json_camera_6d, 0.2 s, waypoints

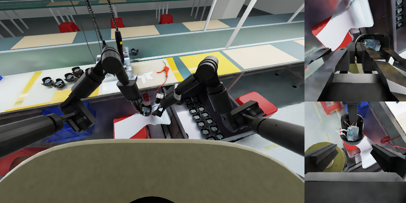R 16 39 615, -49 42 77, 23 -78 58, 75. L -85 35 643, 20 62 76, 95 6 -30, 3. Base. Camera 645, 0 -59 -81
{"right": {"position": [0.016, 0.039, 0.615], "rotation": [-0.840, -0.461, -0.286, 0.233, -0.783, 0.577], "gripper": 0.075}, "left": {"position": [-0.085, 0.035, 0.643], "rotation": [0.232, -0.784, 0.576, 0.951, 0.058, -0.304], "gripper": 0.003}, "base": [0.000, 0.000, 0.000]}

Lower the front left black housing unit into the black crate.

{"right": {"position": [0.016, 0.039, 0.615], "rotation": [-0.840, -0.462, -0.286, 0.235, -0.783, 0.576], "gripper": 0.078}, "left": {"position": [-0.085, 0.035, 0.643], "rotation": [0.232, -0.784, 0.576, 0.951, 0.058, -0.304], "gripper": 0.000}, "base": [0.000, 0.000, 0.000]}
